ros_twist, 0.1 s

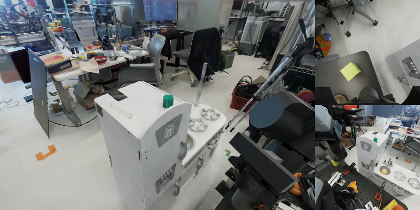R 210 197 636, 20 49 -85, 93 -37 1, 40. Camera 232 460 997, 59 -57 -57, -69 -72 1

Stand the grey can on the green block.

twist: {linear: {x: 0.006, y: 0.009, z: 0.063}, angular: {x: 0.04, y: -0.03, z: 0.02}}
gripper: {position: 0.000}
